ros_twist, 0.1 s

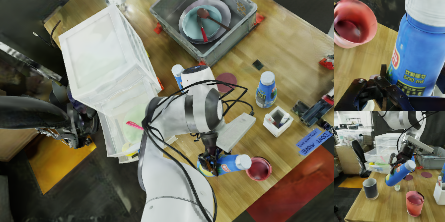R 524 -99 164, -62 -15 -77, -73 48 49, 66. Camera 467 -203 979, 26 35 -90, 11 -94 -33

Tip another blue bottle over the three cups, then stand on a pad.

twist: {linear: {x: 0.014, y: -0.002, z: 0.008}, angular: {x: -1.48, y: -0.16, z: 0.16}}
gripper: {position: 0.026}
